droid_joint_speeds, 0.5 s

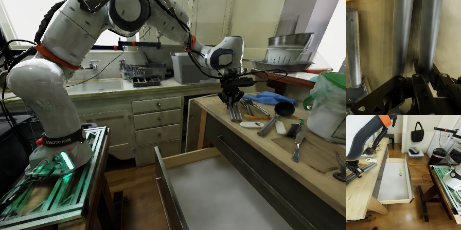R joints 11 41 -8 -80 6 132 -62, 772 72 21, 18 1 -98, -88 45 -16, 17. Camera 278 -541 317, 24 86 -44, 97 -25 2

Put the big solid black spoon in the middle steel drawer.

[0.02, -0.21, -0.02, -0.08, -0.03, -0.12, 0.02, 1.00]
